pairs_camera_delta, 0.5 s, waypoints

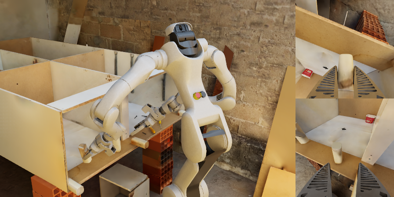R -89 211 2013, -74 55 40, 21 -37 90, 84. L -365 338 1822, -58 51 63, -33 56 -76, 48. Base. Camera 1057, 0 -94 -34

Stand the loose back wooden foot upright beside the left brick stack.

R: position x=+0 y=+0 z=+0 grip=+2 | L: position x=-13 y=+17 z=-21 rotation rx=-9.7 ry=+2.1 rz=+8.8 grip=-42 | base forward=+0 left=+0 turn_left=+0.0
